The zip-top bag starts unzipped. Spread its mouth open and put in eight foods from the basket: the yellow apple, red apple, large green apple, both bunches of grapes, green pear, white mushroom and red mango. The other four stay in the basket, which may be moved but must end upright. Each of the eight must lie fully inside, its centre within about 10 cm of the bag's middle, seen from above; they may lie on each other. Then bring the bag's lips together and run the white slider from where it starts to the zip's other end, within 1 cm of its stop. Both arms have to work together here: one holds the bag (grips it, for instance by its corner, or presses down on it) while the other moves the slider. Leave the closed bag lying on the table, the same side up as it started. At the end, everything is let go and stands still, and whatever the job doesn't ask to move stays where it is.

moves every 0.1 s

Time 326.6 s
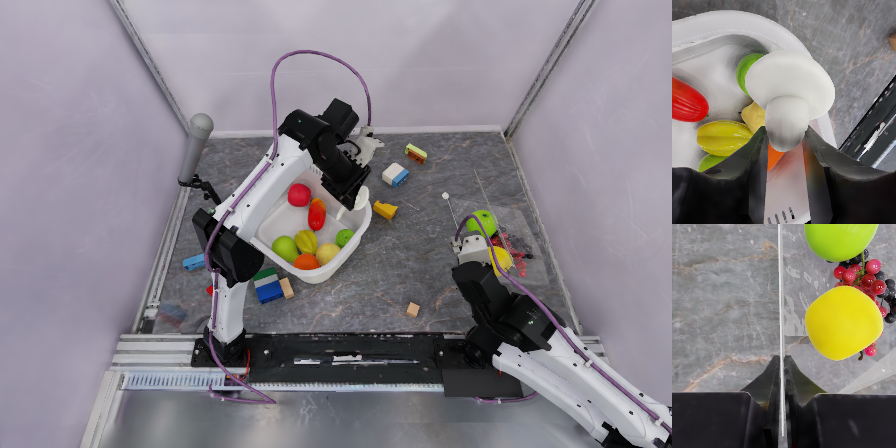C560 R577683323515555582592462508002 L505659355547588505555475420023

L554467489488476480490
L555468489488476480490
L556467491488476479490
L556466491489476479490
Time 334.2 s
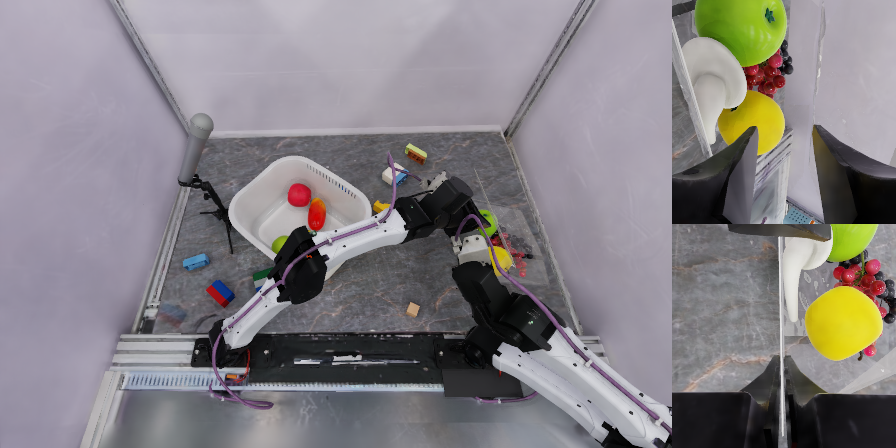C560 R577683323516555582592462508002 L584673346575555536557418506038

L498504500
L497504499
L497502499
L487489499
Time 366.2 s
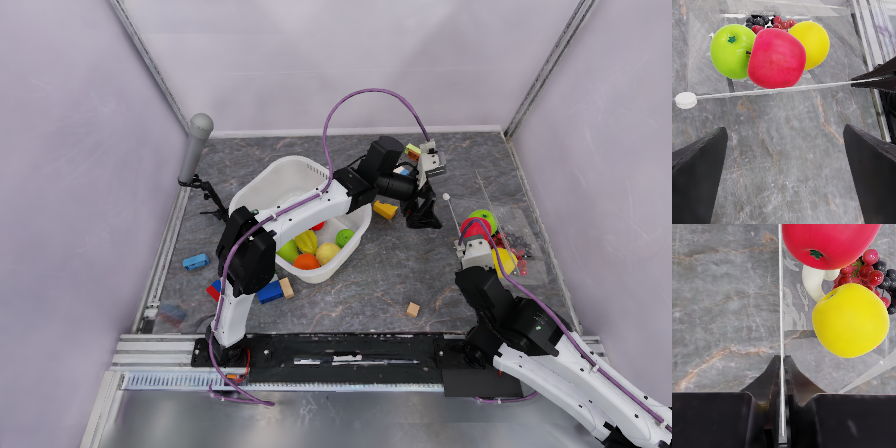C560 R578683320514556582592463509002 L555657349594532489495482402083

L455506501496493515500
L453513501495492518500
L452520500494491520500
L447521500493490523500
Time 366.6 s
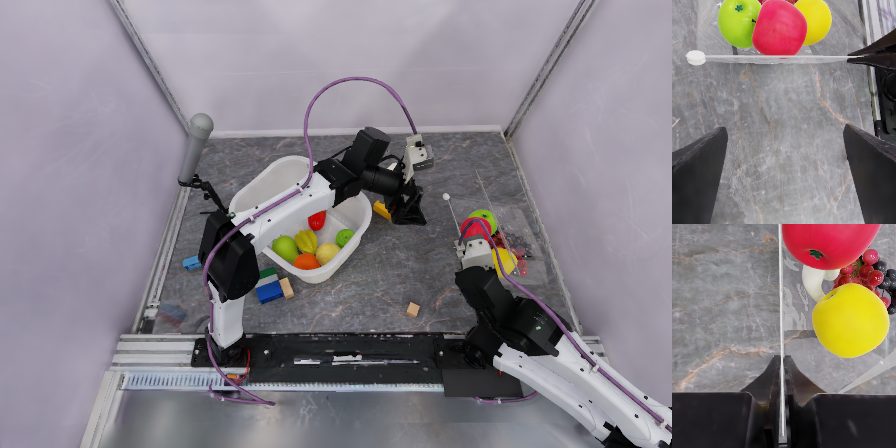C560 R578683320514556582592463509002 L544655349591541494503480402083

L443520500493489524500
L448519499493491522500
L446516499493490522500
L445512499494490522500
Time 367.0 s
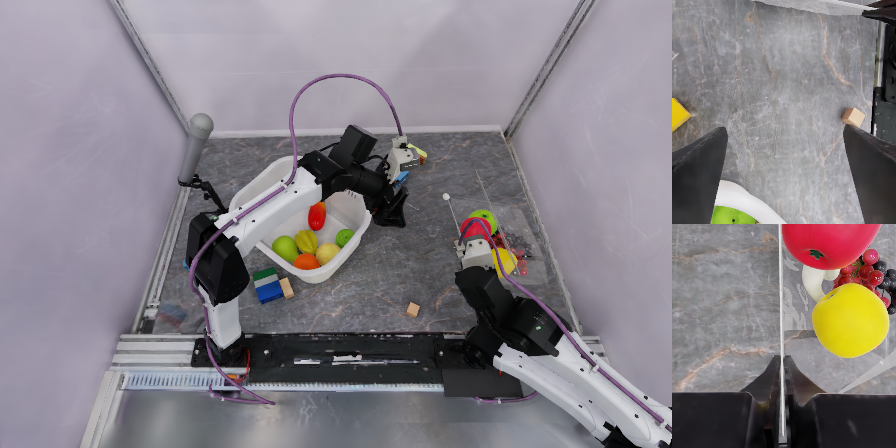C560 R578683320514556582592463509002 L531658349583556498515475404083

L451507499496491520500
L448503500496491520500
L445501499496491520500
L449503499496492519500
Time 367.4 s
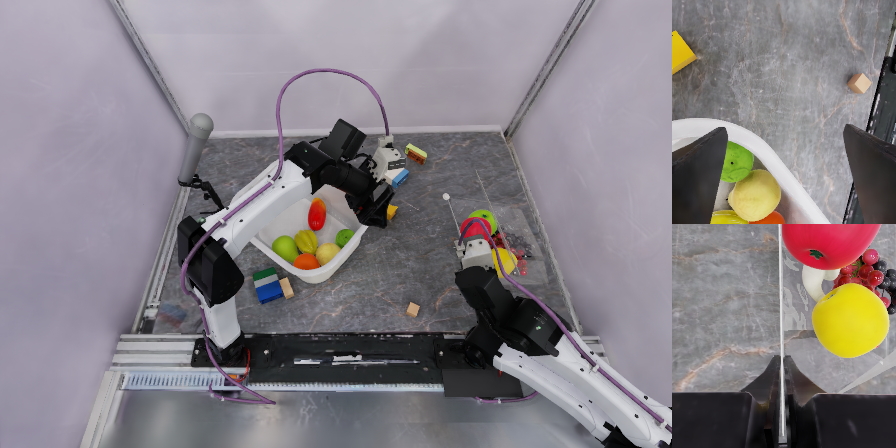C560 R578683320514556582592463509002 L520659350573569502527474407083

L446504498496491520500
L444504497495491521500
L449504496495492519500
L445505496495491520500
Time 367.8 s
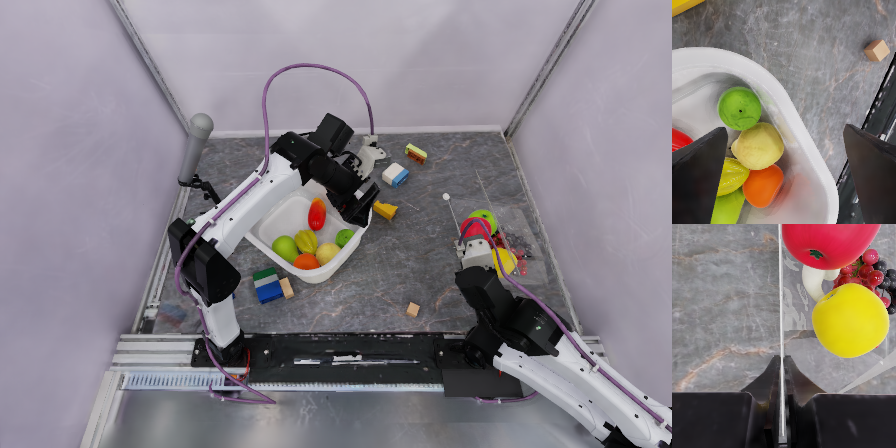C560 R578683320514556582592463509002 L508659350561579505539476411083

L443507495495491522500
L449506494495492520500
L447508495495492520500
L445511495495492520500
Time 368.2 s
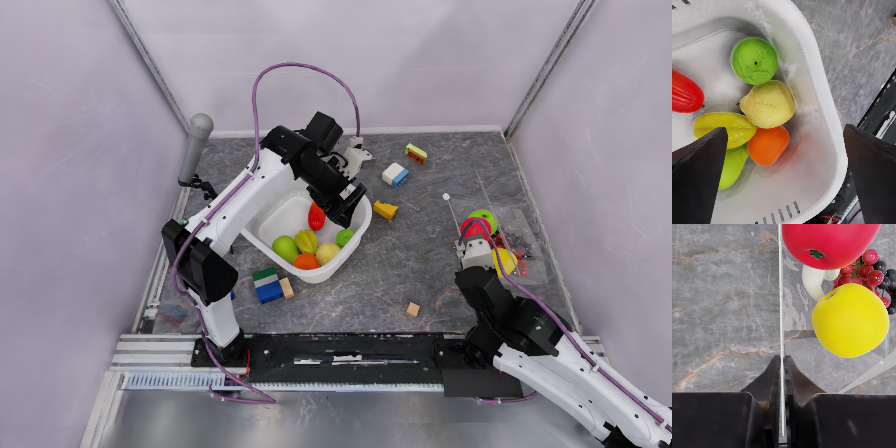C560 R578683320514556582592463509002 L496661350548587507550479416083

L444513494495493520500
L442517493494493520500
L441523490493493521500
L441528489491493522500
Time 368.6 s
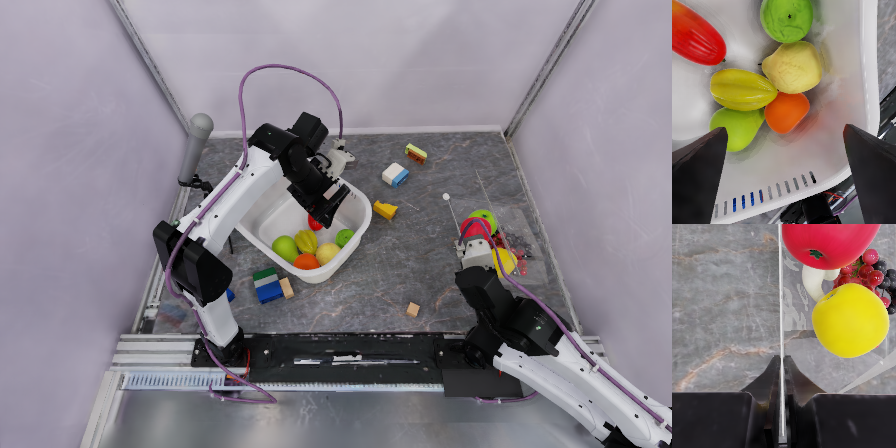C560 R578683320514556582592463509002 L483664351535593509559485421083

L440530489491493522500
L441528490491493522500
L444526489491493521500
L455519488493495517500
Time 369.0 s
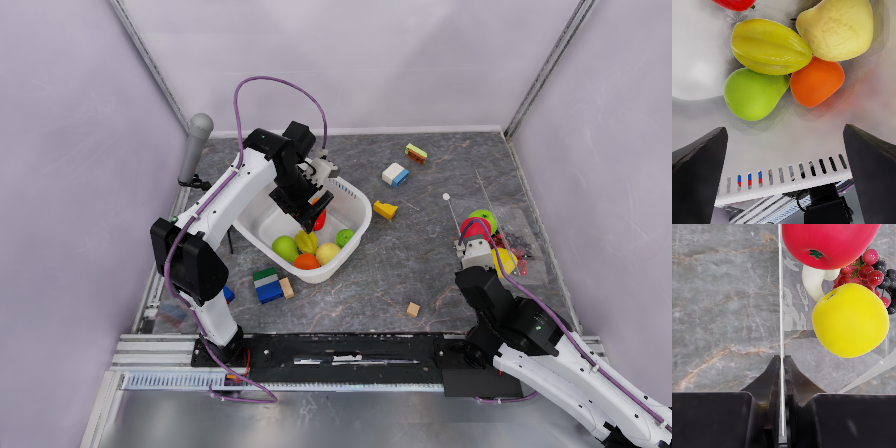C560 R578683320514556582592463509002 L471671352520598506568491427083

L460516488493496515500
L464514487493497514500
L465513488493497513500
L467513487493498513500
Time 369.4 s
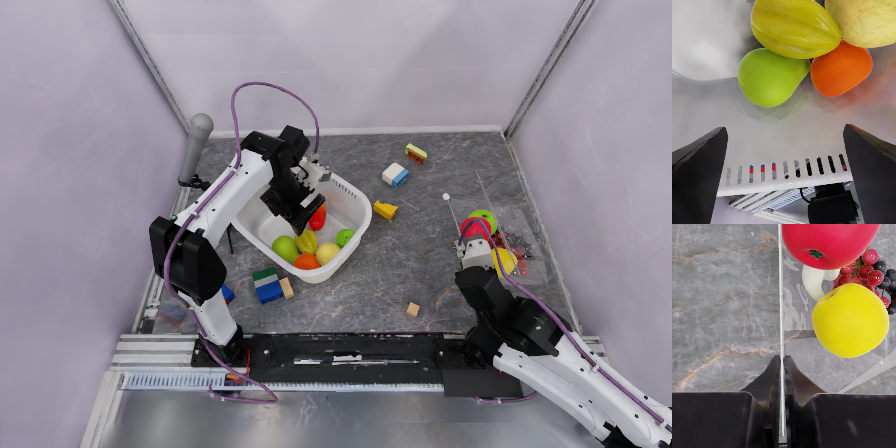C560 R578683320514556582592463509002 L464674352513599506571495430083

L470512486493498512500
L472510486493499511500
L474509487493499510500
L474508487494499509500
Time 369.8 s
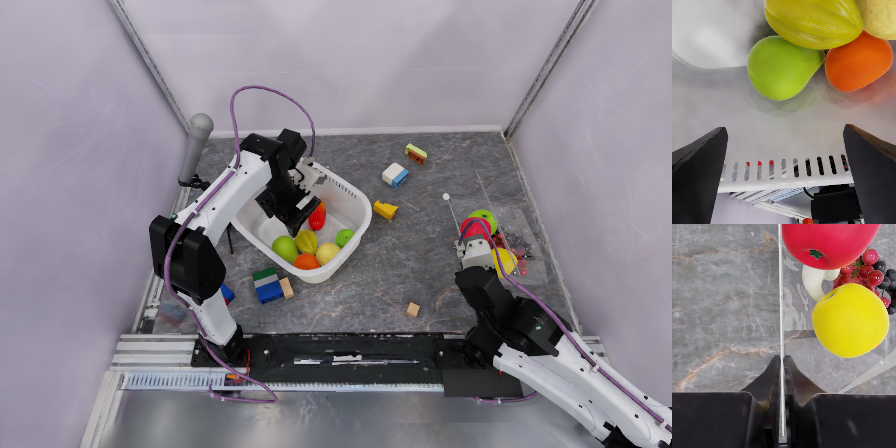C560 R578683320514556582592463509002 L460676352508600505573498432083

L475509487493499509500
L476509486493499509500
L480506488494500508500
L482506487494500507500
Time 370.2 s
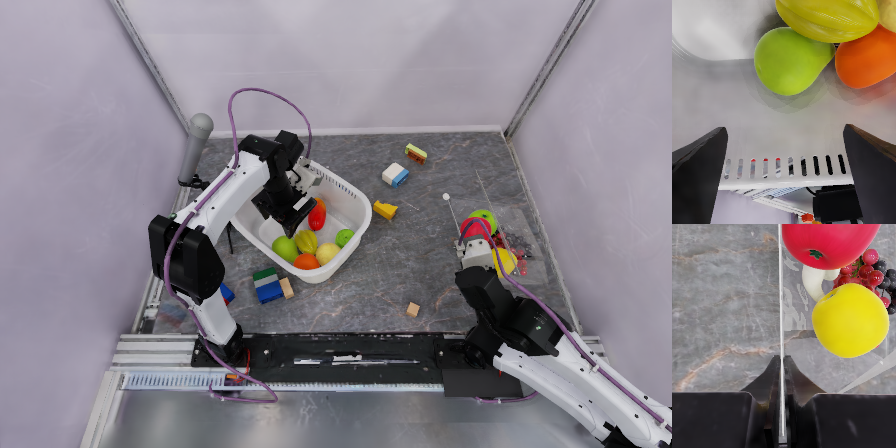C560 R578683320514556582592463509002 L458677351505600504574499433083

L484505487494501507500
L485505487494501506500
L485505487494501506500
L485505487494501506500
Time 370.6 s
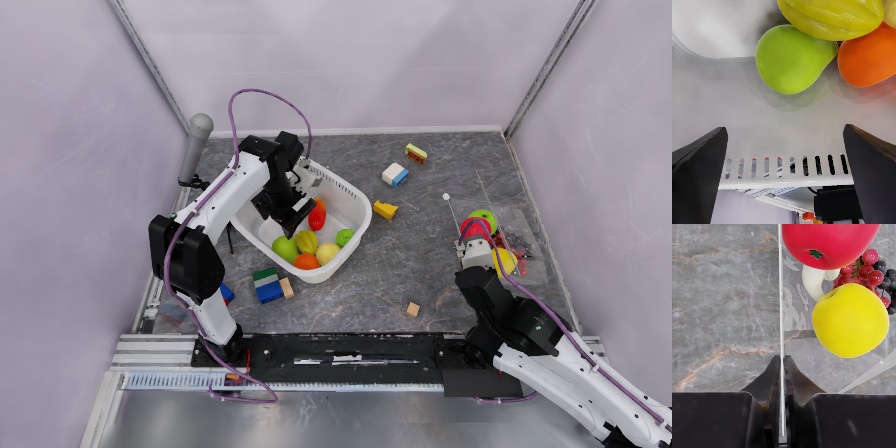C560 R578683320514556582592463509002 L457678351503600503574500433083

L487504488494500505500
L490501491496500504500
L495499494497500502500
L498500496
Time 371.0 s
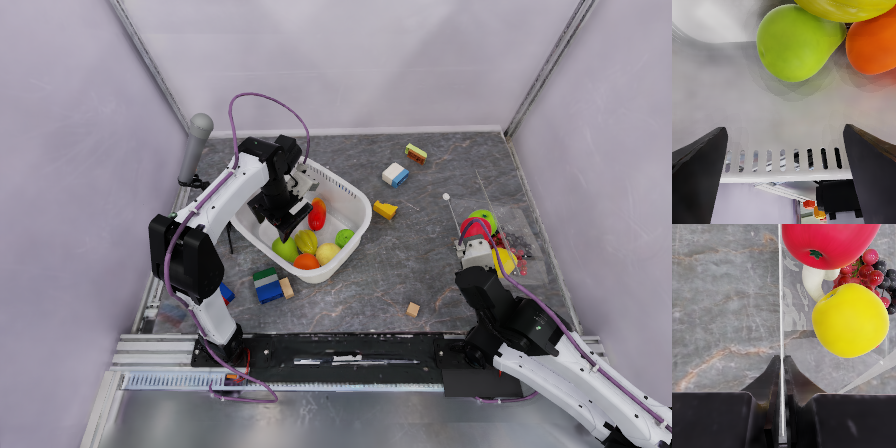C560 R578683320514556582592463509002 L454678349499600500574500432083

hold
hold
hold
hold
R504497505494499503499 L502512502498503492500
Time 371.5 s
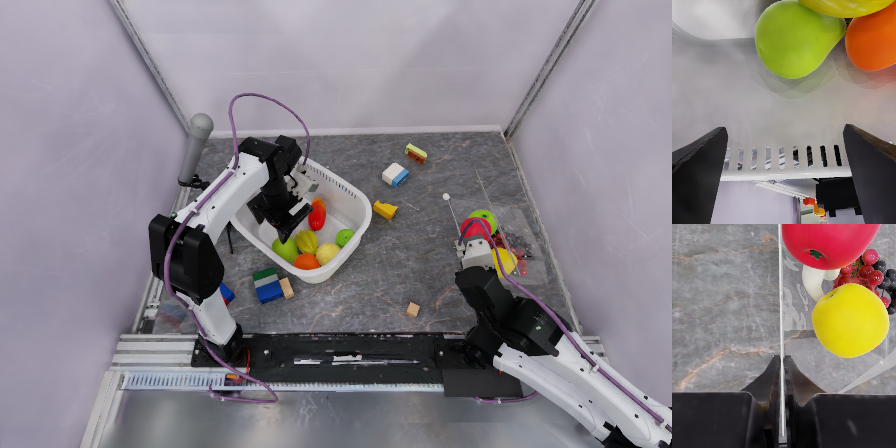C560 R578683320514556582593463509002 L454678348499600498573500432083

R507493511487497506499 L502524502495506485500
R506492510488496507499 L503534503493508478500
R496495507490489506499 L508537508494510474500
R484497505496482506499 L515537510497510473500
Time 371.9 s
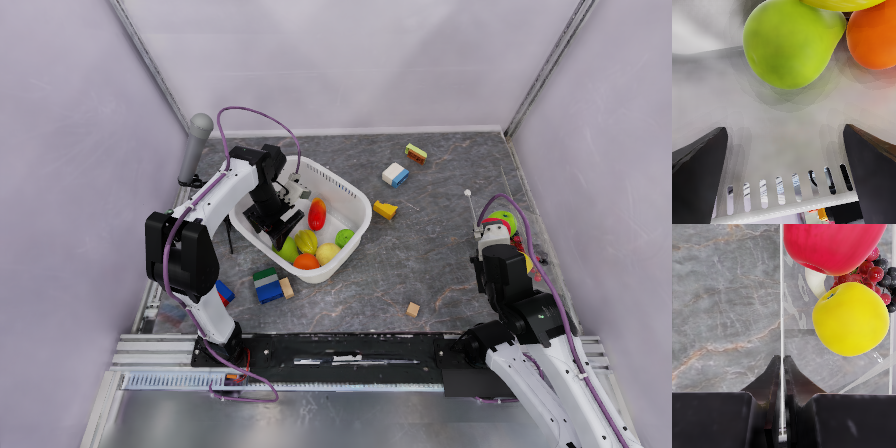C560 R586681322522564574594467501002 L451687346513599489570483430083

R483496505498483508500 L519538510498510475500
R483495505499485509500 L522540507498508481500
R483495505500485510500 L523541505499506487500
R483495505500486510500 L522537504500504491500
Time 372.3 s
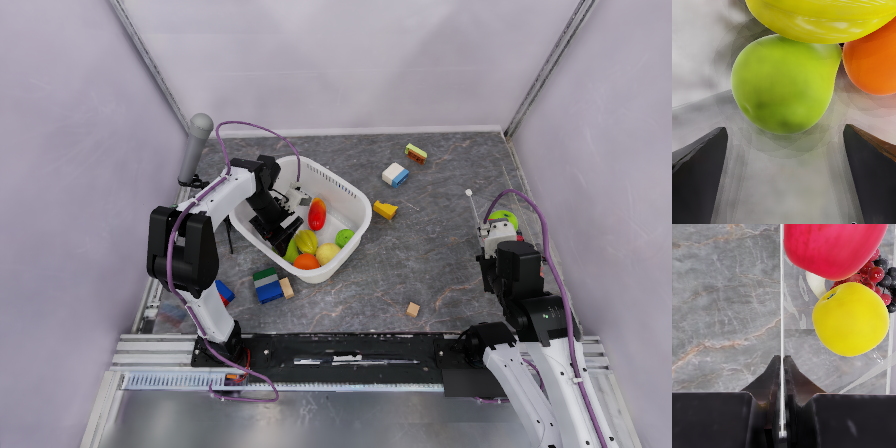C560 R587679322519566573595470503002 L453696346526595485563472428083

R483495506500486510500 L520533504501502494500
R483495506500485510500 L517523506502502495500
R483496506500486510500 L515516506501502495500
R483496506500485510500 L513510505500501495500
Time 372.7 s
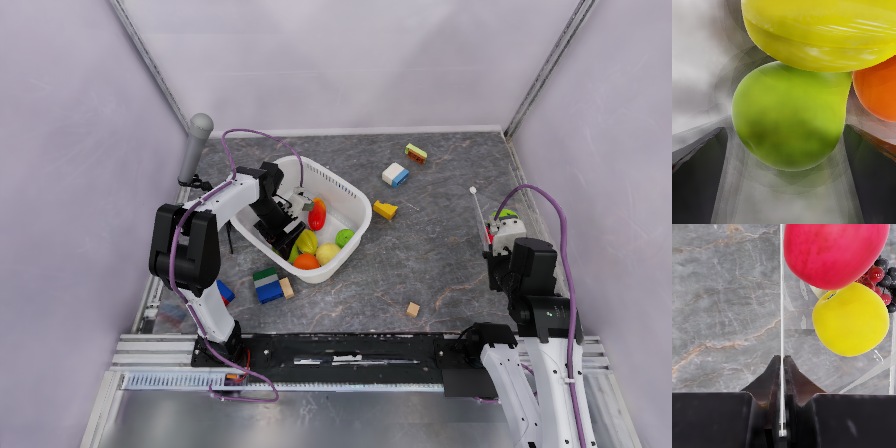C560 R589677322516567573597475502002 L454702346527595487561472426083

R483496505500485510500 L512509503499500496500
R484496505500485510500 L511509502499501496500
R484497505500486511500 L510508501498501496500
R484497504500485511500 L509507500498500497500
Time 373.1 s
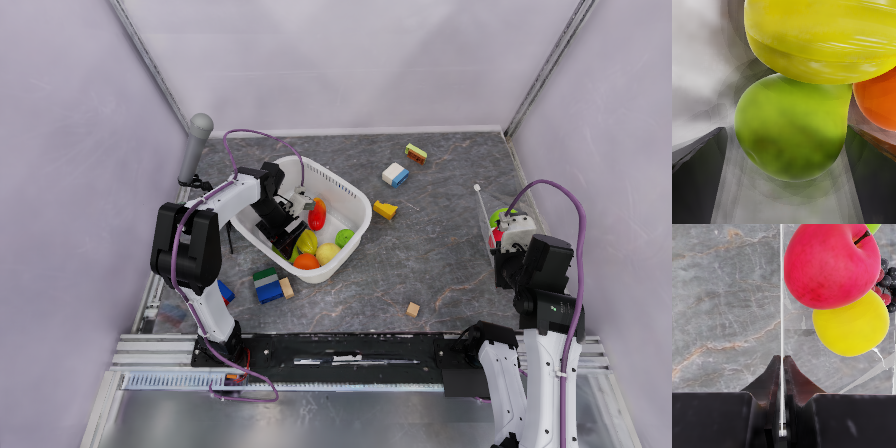C560 R591675323512567573598481502002 L456703347530595487561471426083

R484497504500485511500 L507505499
R485497504500485511500 L504501500
R485497504500486511500 L502500500
R486494504500486512500
